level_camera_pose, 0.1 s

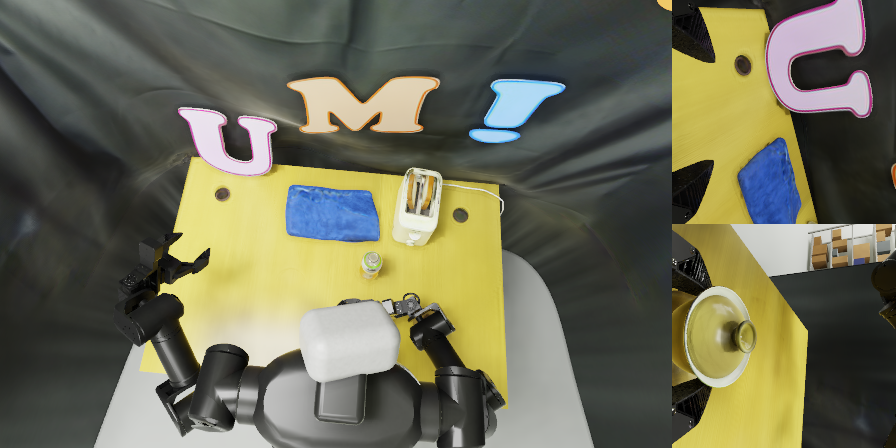R 6 1335 135, -95 26 -18, -18 1 98, 76. L -399 1134 355, 38 56 73, 88 1 -47, 92. Camera 1384, 1 94 34, 100 -1 0
R502834284405526482482501598076 L400784339538556573588501453092

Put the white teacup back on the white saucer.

R501835284405526482482500598066
